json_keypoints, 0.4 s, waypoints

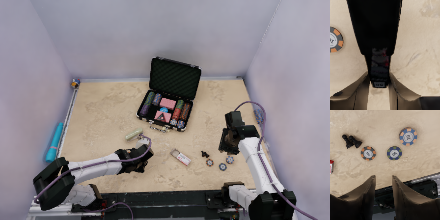R 189 -297 138, 26 -9 -96, -35 -94 0, 24. L 165 109 33, 44 -11 -89, -27 -96 -2, 24. Camera -147 -5 1000, 55 -2 -83, -3 -100 1
{"right": {"points": [157.8, -285.8, 253.1, 196.9, -276.3, 137.9, 181.5, -317.9, 137.7]}, "left": {"points": [111.7, 122.1, 140.2, 158.6, 88.1, 32.9, 170.5, 130.0, 33.6]}}

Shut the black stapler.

{"right": {"points": [159.8, -286.9, 244.0, 192.5, -273.5, 127.2, 179.2, -316.4, 127.2]}, "left": {"points": [139.2, 115.1, 148.6, 161.4, 98.9, 31.3, 167.4, 118.0, 31.5]}}
